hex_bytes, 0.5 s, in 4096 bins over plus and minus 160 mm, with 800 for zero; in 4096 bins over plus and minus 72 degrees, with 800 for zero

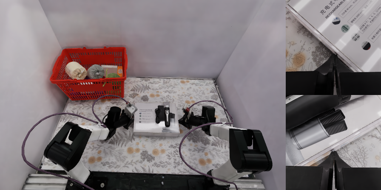R 244 814 431, -75 46 47, 53 -1 85, 0. L -46 818 438, 65 49 58, 67 -1 -74, 0. Camera 858, 2 79 62, 100 -2 0

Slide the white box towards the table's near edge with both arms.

81D6768277DE800811FFF77D8306D27EC805809FFF
